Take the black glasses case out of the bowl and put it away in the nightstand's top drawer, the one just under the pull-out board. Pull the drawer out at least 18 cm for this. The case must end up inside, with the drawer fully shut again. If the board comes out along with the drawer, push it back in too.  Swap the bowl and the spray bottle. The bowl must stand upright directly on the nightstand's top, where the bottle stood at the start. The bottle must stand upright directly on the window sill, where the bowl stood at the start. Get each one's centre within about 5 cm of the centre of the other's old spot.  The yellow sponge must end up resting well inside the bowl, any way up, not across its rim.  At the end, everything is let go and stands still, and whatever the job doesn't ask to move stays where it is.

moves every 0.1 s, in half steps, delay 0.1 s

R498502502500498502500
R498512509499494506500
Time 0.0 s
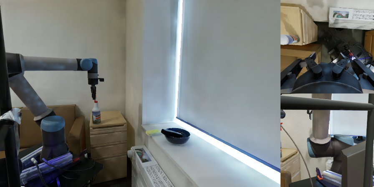C508 R411547521500600501539501408085

R494524520501488514500
R490538532503482524500
R486548541504476532500
R483558550508472539500
R480564555511470545500
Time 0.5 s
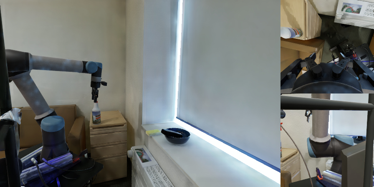C508 R409554527484599502549510414085

R477568561515468548500
R474570568520468551500
R475572572525470554500
R478572576529476557500
R480572577535480556500
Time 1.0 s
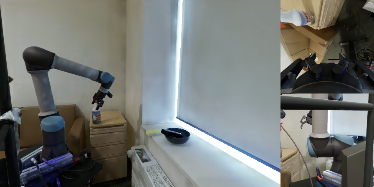C508 R404570543446584508558544432085

R484572578541488555500
R491572579545494553500
R501572579546502550500
R507576578546508546500
R514580575544516540500
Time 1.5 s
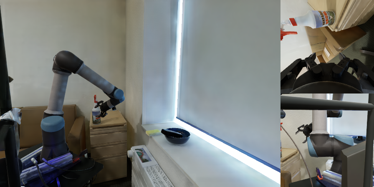C508 R401587561416548526535584458085

R521584569543522534500
R527586564540526529500
R529590557535530524500
R532592549530532519500
R532592541525534514500
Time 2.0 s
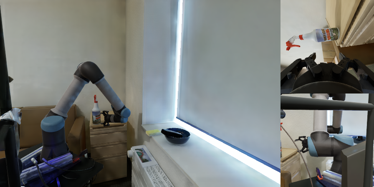C508 R407606577416515553507599485085

R531590533520532508500
R525586526515530505500
R522576518511526504500
R517564513509522502500
R512548508504516501500
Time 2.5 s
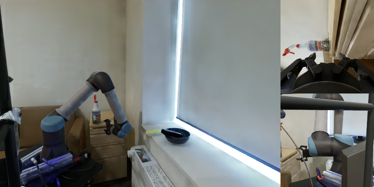C508 R413625583431501572500600498085

R507532503502508500500
R502514500
R500504498
hold
hold
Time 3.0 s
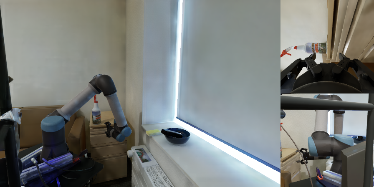C508 R414630584434500576501600500085

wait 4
R501508506500506502500
R506528523500518502500
R515550544500534500500
R523564555500544500500
R526566550500548500500
R523556536500542500500
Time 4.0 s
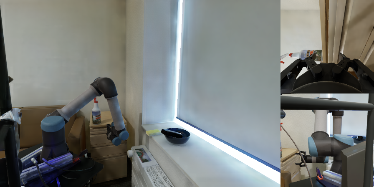C508 R418639592453500588500600500085

R516538521500530500500
R506518509500514500500
R498506502
R496502501
hold
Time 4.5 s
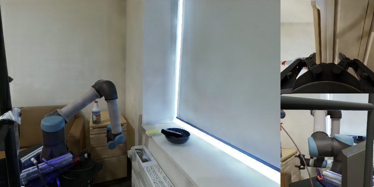C508 R421645596469500595500600500085

hold
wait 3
R496498511500500500472
R494496520500500500472
R491496526500500500473
R493498526500500500488
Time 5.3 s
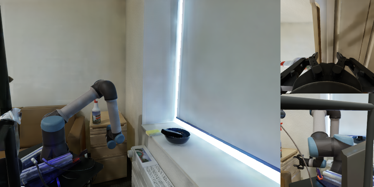C508 R420645598468500595500600500063

R493498526
R494498523
R495498517
R498500513
R499500506
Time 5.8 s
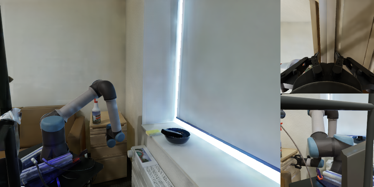C508 R418645603468500595500600500057

R499500504
R500500502500500500495
R500500502500500500495
R502500500499500504495
R502498498497500507500
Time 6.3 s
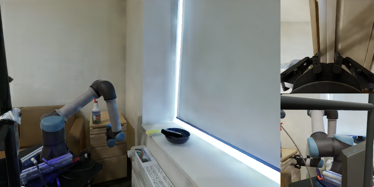C508 R418645603468500595500600500052

R502500498496500511500
R502500498496500511500
R502498498496500513500
R504498497496500513500
R503498495498500509500
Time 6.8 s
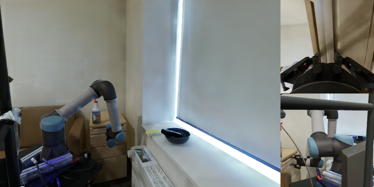C508 R418645603468500595491600497052

R505500495
R505500495
R505500495
R507500493498502500492
R506500491498502500492
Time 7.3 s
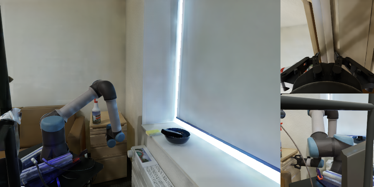C508 R418645602468500595489599496052

R508500486498502502492
R508500486
R509500482
R509500482
R510500478
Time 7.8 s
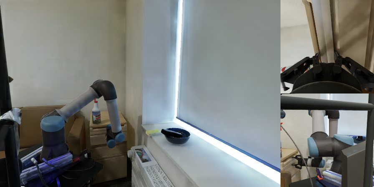C508 R419645600468500595489599496051

R512500477
R512500475
R512500475
R512500475
R512500475
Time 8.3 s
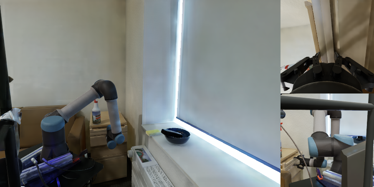C508 R420645595468500595489599496051

R512500477
R512500477
R510500478
R512500475
R509500484
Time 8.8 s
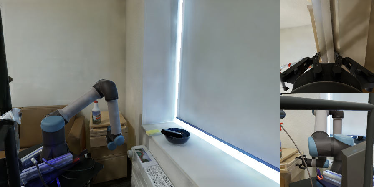C508 R422645591468500595489599496051

R508500488
R506500491
R506500491500500500514
R505500493500500500506
R506500491503500493506
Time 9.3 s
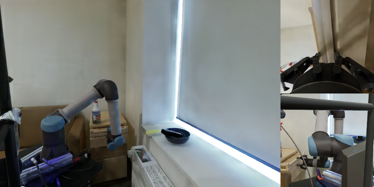C508 R423645588467500595489599496056

R508500486504502489500
R506500489504502489500
R504498489503502493500
R504498489501500496500
R504498487501500494500
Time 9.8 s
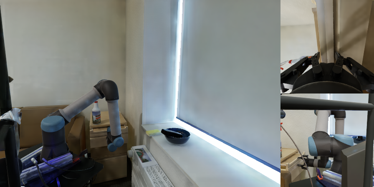C508 R424645586468500595495600499057

R504498489501500494500
R505496493503500493500
R505496493
R505496493501500496500
R504486491
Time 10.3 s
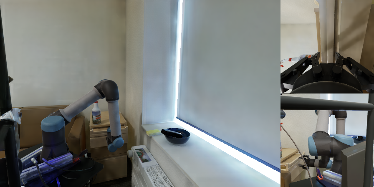C508 R424645584468500595499600500057

R504474491
R505476495
R504488497
R502496500
hold
